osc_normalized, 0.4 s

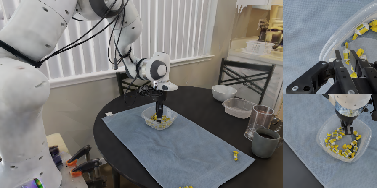R 580 127 48, -13 -17 -98, 55 80 -22, 22. Camera 25 -525 572, 52 76 -40, 83 -56 0

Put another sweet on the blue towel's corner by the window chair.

[-0.011, -0.015, -0.081, 0.000, 0.000, 0.000, 0.50]
